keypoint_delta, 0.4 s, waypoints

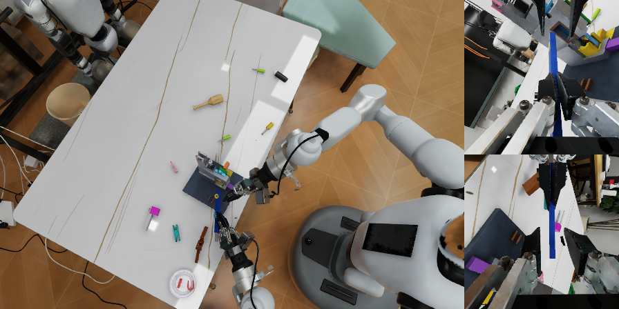R -15 962 159, -75 54 -39, -52 -84 -15, 30. L -44 986 116, -42 9 90, 53 84 16, 8. Camera 1100, 0 95 31, 100 0 0

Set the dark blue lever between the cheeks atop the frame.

R470524488492489496501494496 L500500500496493499504507501
